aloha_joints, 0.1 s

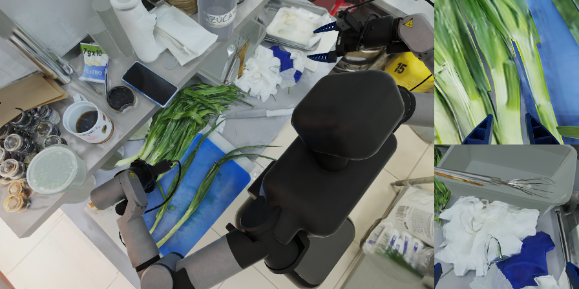R joints 61 -49 -70 -130 57 -58 44, 245 -410 239, 75 32 -59, 40 -91 2, 102. L joints -38 76 -29 -91 -87 -76 3, 408 315 67, 13 -31 -94, -92 31 -23, 27. Camera 126 262 1019, 17 -19 -97, -75 -66 0
[-0.668, 1.320, -0.500, -1.590, -1.524, -1.325, 0.053, 0.26, 1.057, -0.854, -1.225, -2.266, 0.988, -1.012, 0.766, 1.00]

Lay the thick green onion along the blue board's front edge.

[-0.671, 1.288, -0.521, -1.570, -1.548, -1.310, 0.058, 0.26, 1.057, -0.854, -1.225, -2.266, 0.988, -1.012, 0.766, 1.00]
